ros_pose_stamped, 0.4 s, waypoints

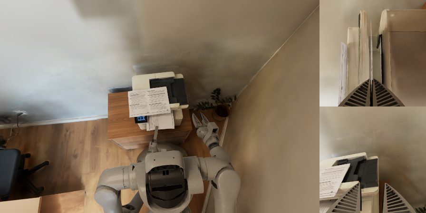R 332 -251 422, 90 14 -41, 5 -97 -22, 44. L 322 22 236, 98 -22 0, 0 0 -100, 1. Camera -5 8 1465, 38 -2 -93, -10 -100 -2
right_pose: {position: {x: 0.3317, y: -0.2513, z: 0.4216}, orientation: {x: -0.839, y: 0.038, z: -0.532, w: 0.108}}
right_gripper: {position: 0.0436}
left_pose: {position: {x: 0.3224, y: 0.0215, z: 0.2357}, orientation: {x: -0.441, y: 0.553, z: -0.552, w: 0.441}}
left_gripper: {position: 0.0011}

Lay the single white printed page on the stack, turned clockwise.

right_pose: {position: {x: 0.2707, y: -0.2131, z: 0.4394}, orientation: {x: -0.823, y: 0.117, z: -0.448, w: 0.330}}
right_gripper: {position: 0.0457}
left_pose: {position: {x: 0.1769, y: 0.0368, z: 0.2363}, orientation: {x: -0.300, y: 0.640, z: -0.640, w: 0.301}}
left_gripper: {position: 0.0000}
